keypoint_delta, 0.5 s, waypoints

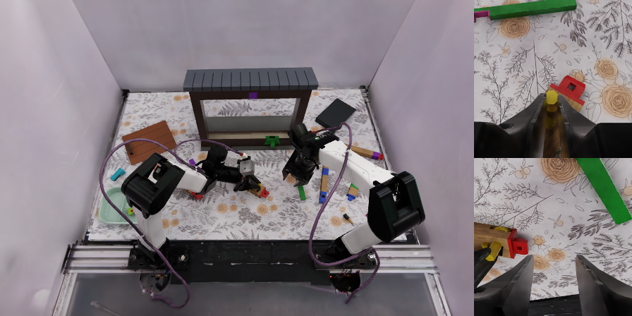R 171 859 427, -8 98 20, 84 18 -52, 40. L 56 894 427, 96 27 -5, -5 0 -100, 12. Camera 949, -2 86 51, 100 2 0

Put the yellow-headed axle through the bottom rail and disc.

R500500500497499503504501498 L521504553445499392465500360
